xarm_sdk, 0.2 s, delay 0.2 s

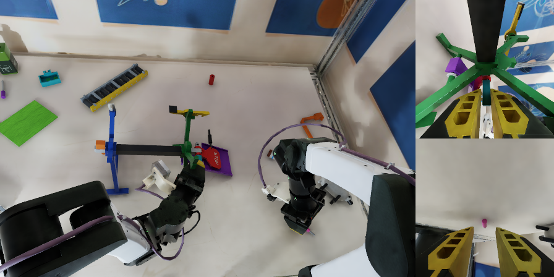R 164 -351 26, -35 -34 -87, 68 -73 1, 34. L 307 -76 82, 90 -43 -8, 0 -18 98, 12. Camera -1 -2 699, 53 -14 -84, -8 -99 12
right.set_servo_cartesian([164.4, -351.3, 26.1, 179.2, 29.2, 42.8])
right.set_gripper_position(311)
left.set_servo_cartesian([306.9, -76.4, 82.5, 94.5, -9.1, 63.8])
left.set_gripper_position(107)

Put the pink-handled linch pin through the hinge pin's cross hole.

right.set_servo_cartesian([159.4, -355.0, 13.0, 179.8, 29.7, 44.6])
right.set_gripper_position(303)
left.set_servo_cartesian([307.0, -76.7, 82.6, 94.4, -9.1, 63.8])
left.set_gripper_position(0)
